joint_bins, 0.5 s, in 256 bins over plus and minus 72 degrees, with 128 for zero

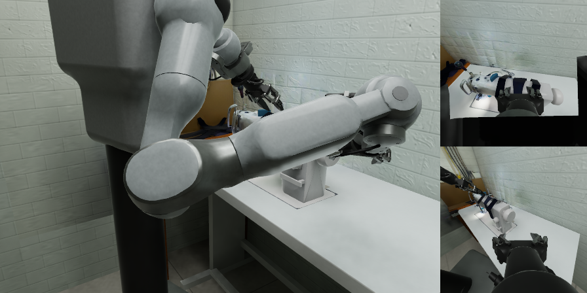R joints 82 -73 -86 116 5 -29 -79, 292 -446 207, 74 33 -59, 40 -92 -1, 89. L joints -31 -84 78 -111 -130 -16 -79, 447 -146 271, 71 -21 -67, -21 -97 9, 61. Camera -482 -644 483, 75 58 -31, 61 -79 0

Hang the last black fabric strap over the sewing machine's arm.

128 128 128 128 128 128 128 255 114 131 123 112 116 122 121 176
